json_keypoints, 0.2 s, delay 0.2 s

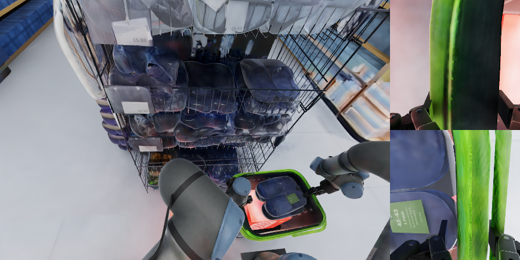R 341 -793 367, -3 37 -93, 6 -93 -37, 46. L 311 -347 380, 1 -19 -98, 7 -98 19, 70. Camera 41 -17 1399, 62 -11 -77, -9 -99 7
{"right": {"points": [345.0, -837.8, 478.0, 339.4, -762.5, 379.1, 343.6, -823.7, 354.4]}, "left": {"points": [309.8, -324.7, 498.2, 314.5, -391.3, 388.9, 307.8, -303.6, 371.8]}}

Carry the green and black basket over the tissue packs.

{"right": {"points": [347.6, -840.6, 477.0, 342.0, -764.8, 377.7, 346.6, -829.9, 352.4]}, "left": {"points": [310.2, -323.9, 496.4, 315.1, -391.6, 387.3, 308.4, -301.7, 369.8]}}
